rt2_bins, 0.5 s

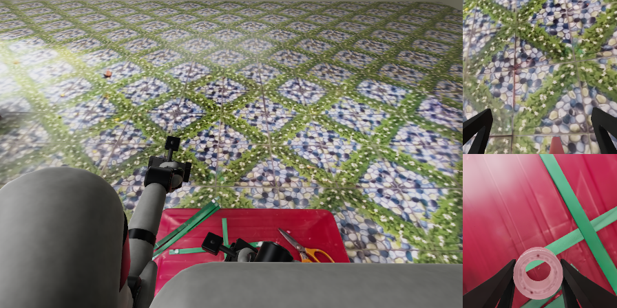R 281 72 55, 19 39 -90, 91 -40 1, 40. L 594 275 115, 74 11 -66, -4 -98 -20, 89. Base. Camera 63 60 734, 69 1 -72, 1 -100 0

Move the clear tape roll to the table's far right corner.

0 147 89 128 124 129 108 158 128 128 128 128 128 128 2 128 128 128
